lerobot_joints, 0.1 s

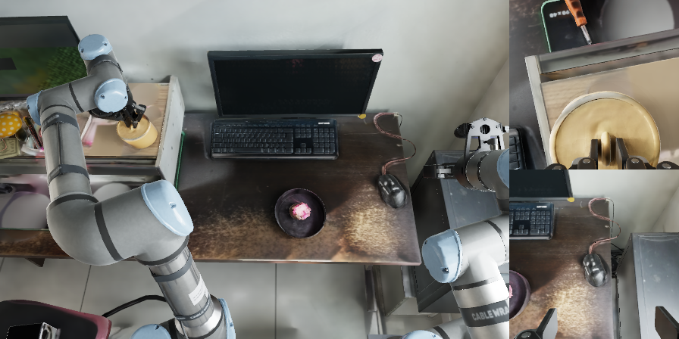R joints -72 -53 -112 -77 82 15, 373 -379 431, 49 1 -87, 1 -100 0, 88. L joints -66 -111 -75 -84 91 214, 635 462 262, -1 1 -100, 17 98 1, 20. Camera -115 5 1292, 49 6 -87, 3 -100 -5
{"right_j1.pos": -72.1, "right_j2.pos": -53.1, "right_j3.pos": -111.8, "right_j4.pos": -77.2, "right_j5.pos": 81.7, "right_j6.pos": 15.0, "right_grip.pos": 100, "left_j1.pos": -66.1, "left_j2.pos": -110.8, "left_j3.pos": -75.3, "left_j4.pos": -84.4, "left_j5.pos": 90.7, "left_j6.pos": 213.9, "left_grip.pos": 23}

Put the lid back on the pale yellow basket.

{"right_j1.pos": -72.1, "right_j2.pos": -53.1, "right_j3.pos": -111.8, "right_j4.pos": -77.2, "right_j5.pos": 81.7, "right_j6.pos": 15.0, "right_grip.pos": 100, "left_j1.pos": -66.2, "left_j2.pos": -110.7, "left_j3.pos": -74.5, "left_j4.pos": -85.3, "left_j5.pos": 90.7, "left_j6.pos": 213.8, "left_grip.pos": 29}
